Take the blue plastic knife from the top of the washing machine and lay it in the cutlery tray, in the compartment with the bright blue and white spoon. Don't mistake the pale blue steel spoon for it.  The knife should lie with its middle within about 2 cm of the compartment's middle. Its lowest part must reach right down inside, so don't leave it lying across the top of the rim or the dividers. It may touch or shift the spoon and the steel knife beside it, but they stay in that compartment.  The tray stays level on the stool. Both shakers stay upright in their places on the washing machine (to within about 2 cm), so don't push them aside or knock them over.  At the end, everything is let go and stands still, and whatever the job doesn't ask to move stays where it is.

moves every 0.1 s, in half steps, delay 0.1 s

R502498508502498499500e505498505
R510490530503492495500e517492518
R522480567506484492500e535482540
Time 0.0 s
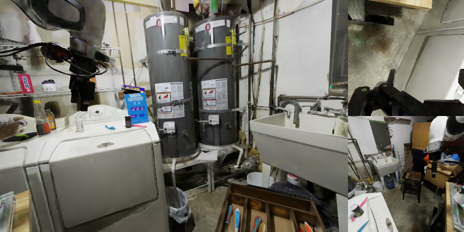C510 R413511378467594507429470564083e371413278

R534470613511474487500e558472572
R544466660514464482500e580466607
R545468701517454477500e593466643
R538476740518446475500e600474676
R524488771520442474500e599490703
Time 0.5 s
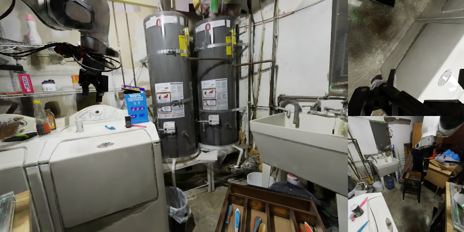C510 R417504403476596513415473544083e380410291

R517500706511456480500e572498665
R502512721513454480500e563516678
R485520742519448478500e553534687
R459526776524442475500e545554703
R463524712518456481500e532548659
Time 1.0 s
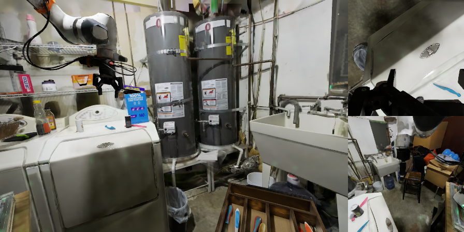C510 R415504439483597518403480517083e390410317

R447538715518456483500e518564663
R436544713522454480500e505578660
R420548722525450479500e495592661
R405556711525452479500e485600655
R408558684522458482500e480600636
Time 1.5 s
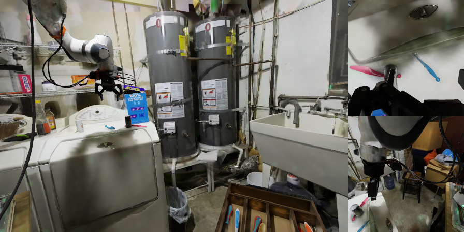C510 R400512476487595527401490486083e393421343

R425548648519466485500e481588608
R456530609513476488500e487568576
R486510572510484491500e494544547
R506496546509490494500
R512488530507494494500
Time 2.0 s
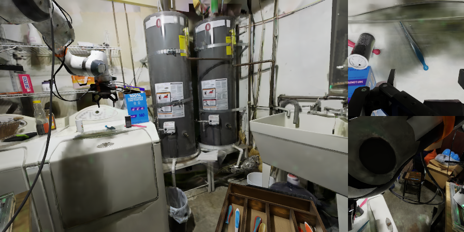C510 R386521496487594532405497470083e389433359

R512488522505496495500
R509490518505496497500
R508492516503496497500
R507496513
R506498509
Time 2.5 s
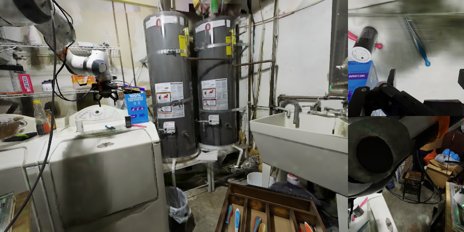C510 R387520498488593533405499468083e390434360

R503500505
hold
hold
hold
hold
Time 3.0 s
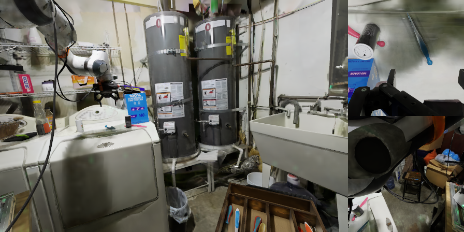C510 R387520500488593534406500467083e390435361

hold
R497522503495488497460
R496542507490476494460
R493562512485464491460
R490572517483460492466
R489574521481458492476
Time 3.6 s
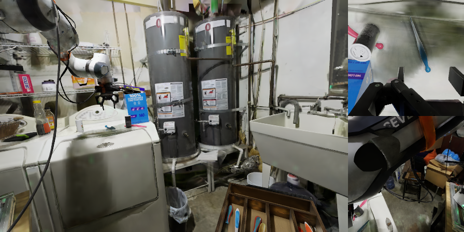C510 R387527500488595528411502454053e390440365

R490572523481458492485
R493548520487470497494
R493542520489472497500
R494536516489472497500
R493534514489472497500
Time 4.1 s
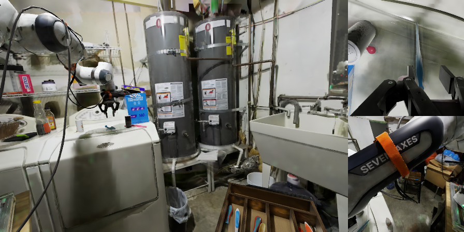C510 R386537502489598517422502437038e391451373

R493524512492480500500
R493522512494490502500
R494520510497494503500
R493518506
R493516504
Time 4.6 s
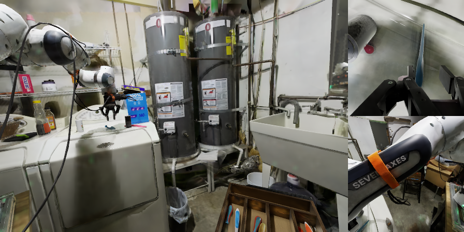C510 R386543504489599513428501430038e391459377

R490516503
R490514503
R490512503
R492508502
R492502500
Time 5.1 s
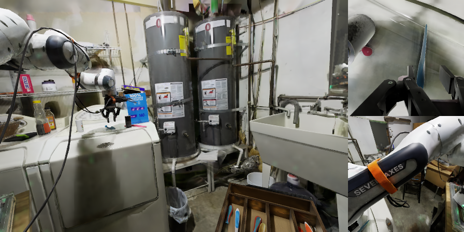C510 R386547505489599513429501430038e391462378

R492498500
R492496500
R492496500
R493498498
R495498497
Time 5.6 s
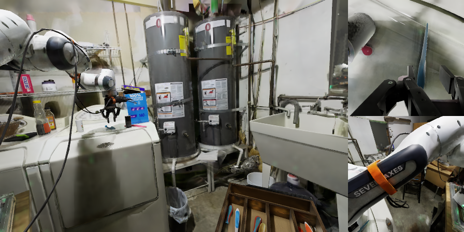C510 R385547505488598513429501430038e391462378

R497500497
hold
hold
hold
hold
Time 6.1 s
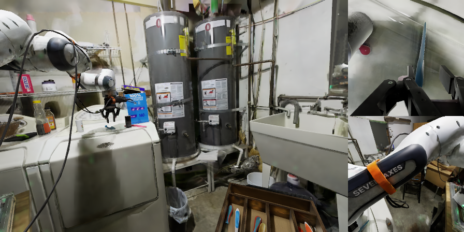C510 R385547505487598512429500429038e391463379

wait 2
R495516503
R492532508
R489544511
R489546513
R490542515
R490526517
R492518517
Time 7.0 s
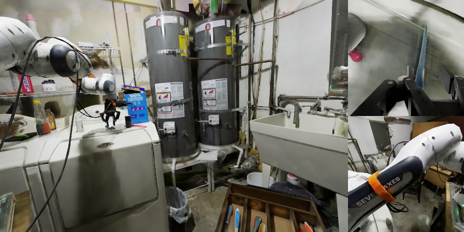C510 R384554505487599510429498429038e391468380

R492514517
R491516515
R493518514
R493518512
R493518514
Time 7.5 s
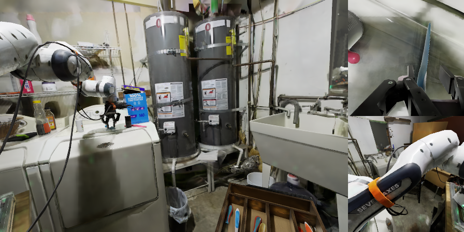C510 R383557506487599510430498429038e390471381

R493512512
R493508512
R495504512
R495500512
R497500511
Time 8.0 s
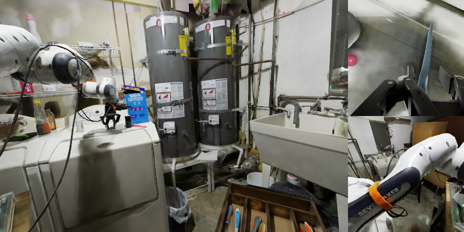C510 R383559506486599510430498429038e390473381

R496500509
R496502509
R498502507
R502502506
R503502503
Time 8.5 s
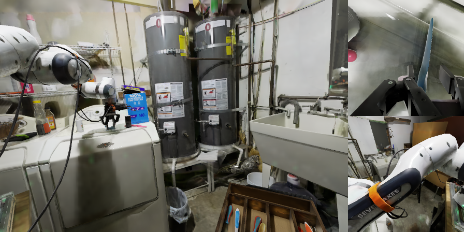C510 R382559507487598511430499429038e390474381

R504500501
hold
hold
hold
hold
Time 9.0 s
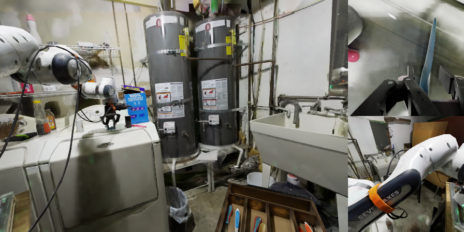C510 R382559508488598512429500429038e389474382

hold
R499500498500500500462
R499500498500500500462
R499500498500500500465
R499500498500500500474
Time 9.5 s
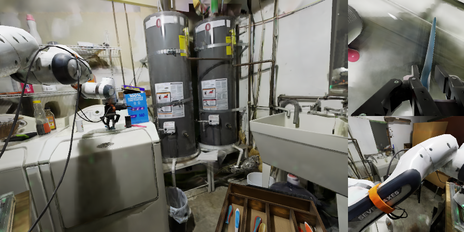C510 R382559508488598512429500429021e389474382

R499500496500500500483
R499500496500500500489
R499500496500500500489
R501500496498500501489
R500500494
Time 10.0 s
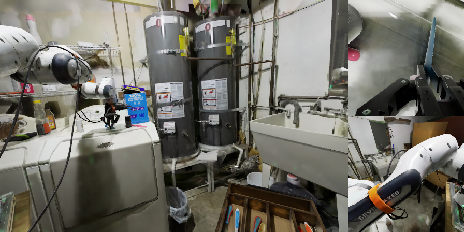C510 R382559508488598513429500429011e389474381

R500500494
R500500494
R501500496
R508466483
R518430473
R530404455
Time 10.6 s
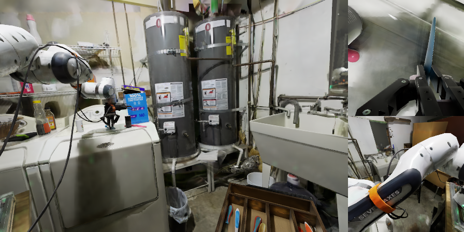C510 R383558507488599512429500430011e390471381

R540386440
R548390421
R548402409
R548414398501494502490
R545424395501494504490
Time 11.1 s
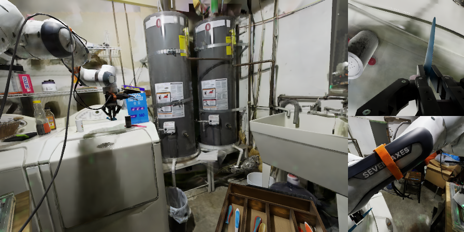C510 R392540498490599512427501431011e393452373

R532440409502494506490
R519454429503494505490
R507466448504494507490
R500476467506492507490
R495480481506492507490
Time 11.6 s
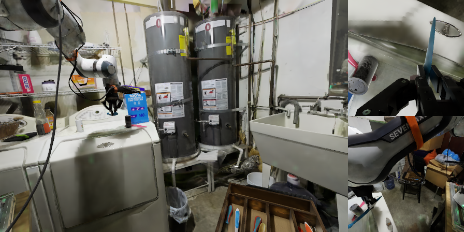C510 R400531483491599510427500431011e395436362

R495482489506494507490
R496482493506494507490
R497480497506494507490
R497478497506494507490
R495480503508494506490
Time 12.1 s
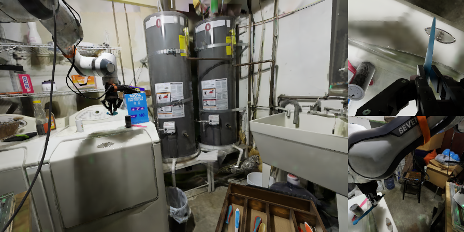C510 R401530479491599509427500431011e395432358

R491482506508494506490
R490486511506494507490
R489488513506494507490
R490488515506494507490
R490488515506494507490
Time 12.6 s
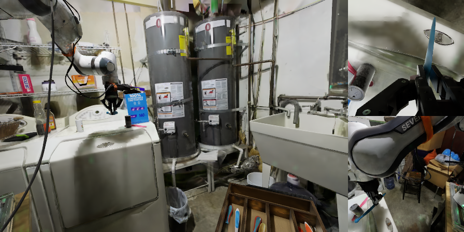C510 R402529477490599510427500431011e396430357

R491488515505494505490
R493490512503496503490
R494494510
R498498507
R500500506
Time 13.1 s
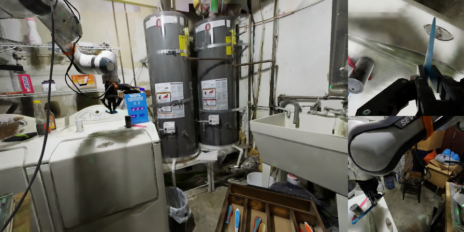C510 R401528479488599512429500429011e396430356

R502500506
R501502504
R501504504
R501504502
R501504502
R501504502
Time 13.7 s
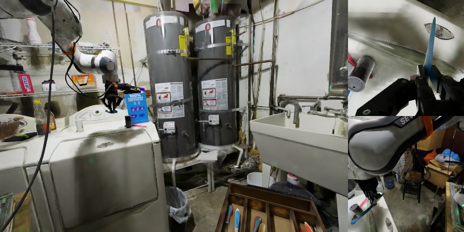C510 R401527479488598512429500429011e396430356

hold
hold
hold
hold
R499498496
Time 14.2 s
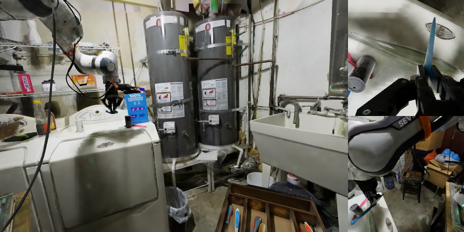C510 R401528480488598512429500429011e396431357

R499498496
R517506493500504500490e505498497
R571524487501514502490e522502496
R651552470501528504490e547506496
R743584440502546506490e576510490
R702572449503538503490e563508489
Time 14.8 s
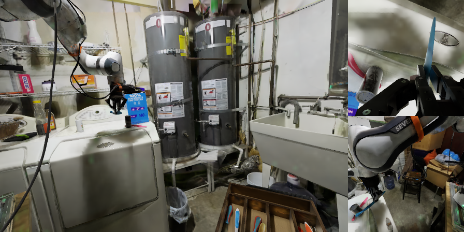C510 R412531478487598512424498435011e400432357

R747592416505548503490e578510482
R785608373507562502490e591510470
R716584393506550500490e567504472
R760602334506560500490e584508457
R668566383506542498490e551502468
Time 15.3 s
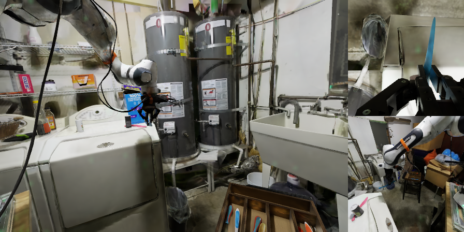C510 R463548459488598516407495464011e417435354

R713586318505556497490e568504453
R645560367505542495490e544500464
R690584289502558493490e564504446
R630560342502542493490e543500460
R660580266500556494490e559506441
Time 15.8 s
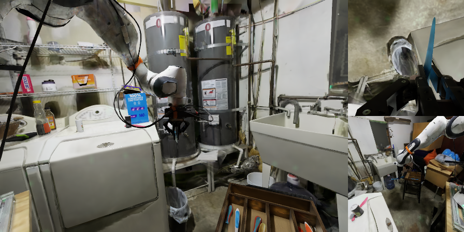C510 R500563428493598520400494496011e430438346

R606556329500540494490e538502457
R622572265498552492490e550504439
R617578223496560491490e553508428
R583560282496546491490e537504445
R567558274494546491490e536504441
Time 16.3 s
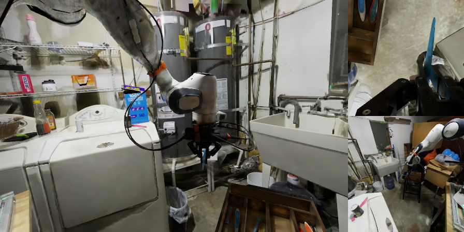C510 R526576385501598519405495529011e441440335

R544546306496540491490e526502450
R526532348496532491490e515498463
R510518404496520493490e505494478
R500506454496510493490
R496498486498504492490
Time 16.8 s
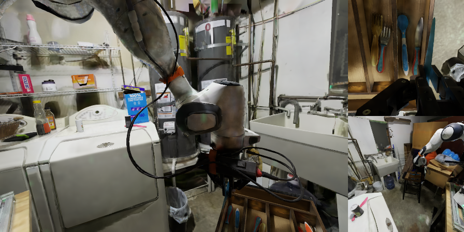C510 R535585354505599516413497549011e448442326

R495496497498502492490
R495496495498502492490
R494496493498502492490
R494496493498502494490
R492494494
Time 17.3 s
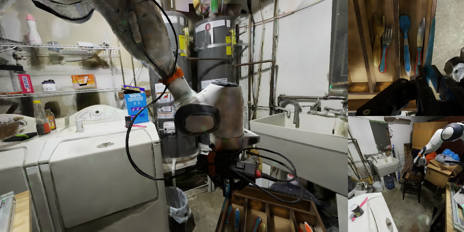C510 R535585353507599516413499550011e448442326

R494492493
R497490495
R499492496
R499494498
hold
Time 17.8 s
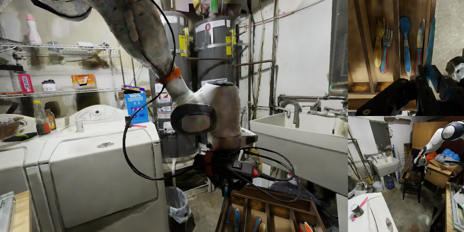C510 R534584353509598515414500551011e447441326

hold
R500504500
R500504500
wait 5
R509526504
R516548504
R522568507
R529582509
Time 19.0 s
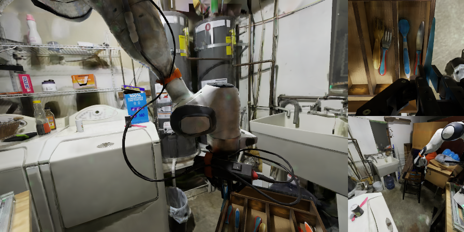C510 R533586352508599515413499550011e448443326

R534588510
R534590512
R532584512503498497490
R530574511
R529562509
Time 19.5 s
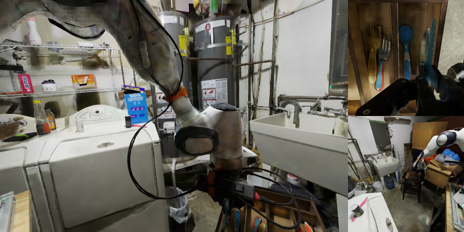C510 R534601352507599513413499549011e453452329

R527542509505502495490
R525534510505502495490
R523528510505502497490
R521528511
R521528509
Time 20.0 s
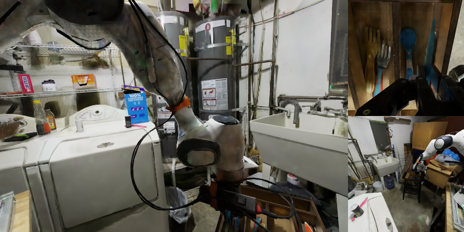C510 R535608352507599513413499549011e456459329

R519528509
R519528509
R519528509
R519522509503502495490
R519516508503502495490
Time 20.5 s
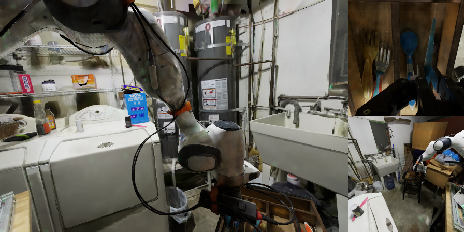C510 R535611353506599513413499549011e457461329

R519510508503502495490
R517506510
R517506510
R517506510
R514506507
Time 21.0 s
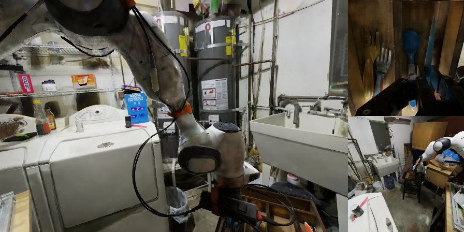C510 R536612353508599513413500549011e458463329

R509506504
R506504500
hold
hold
hold
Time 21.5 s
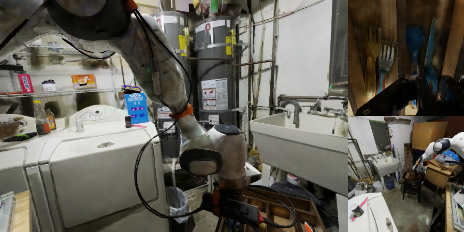C510 R538613353509599515413500550011e459464328

hold
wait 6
R498498499500500500514
R498498499500500500512
R498498499500500500512
hold
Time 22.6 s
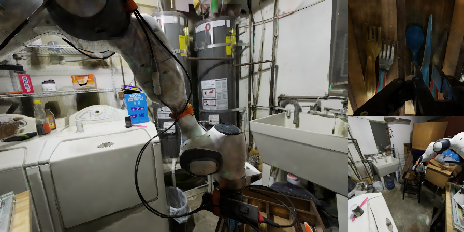C510 R538613354509598515413500550021e459464328

hold
hold
hold
hold
hold
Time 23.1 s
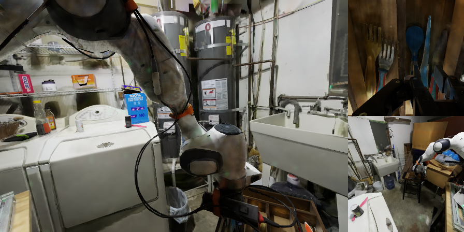C510 R538613354509598515413500550023e459464328

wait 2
R498466499
R498434499
R495392497
R490360492
R482346486
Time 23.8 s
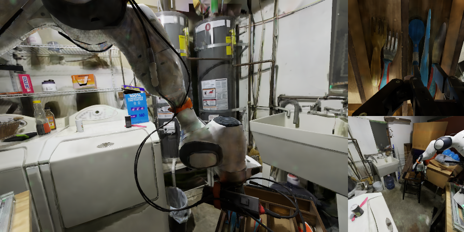C510 R540605354511598516413502550023e457459328

R473344482498500509500
R469388485498500509500
R470436489498502509500
R471476493496502507500
R478500493496502507500
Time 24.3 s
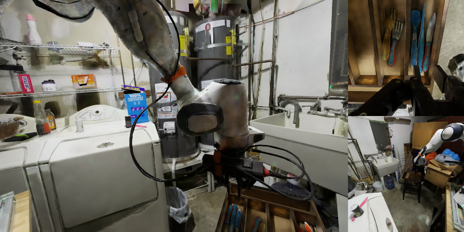C510 R539582352511598517412502548023e448443325

R482506496496502507500
R491502498498502507500
R496500501497502505500
hold
R503496503
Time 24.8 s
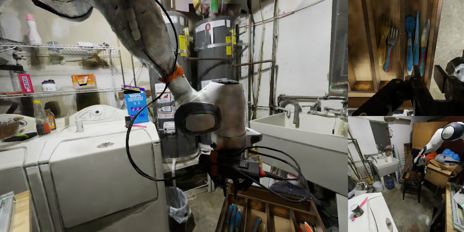C510 R536584351509598515413500549023e447442325

R505496503
R507496502
R506498500
hold
hold
